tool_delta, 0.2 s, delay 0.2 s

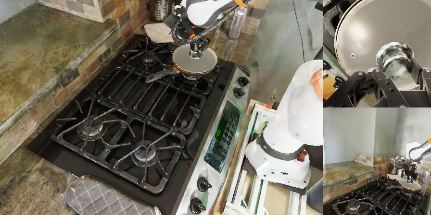R 144 550 730, 14 98 10, -55 -1 84, 44. Camera 685, 0 79 61, 100 0 0

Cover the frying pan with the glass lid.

R499498501500500500468
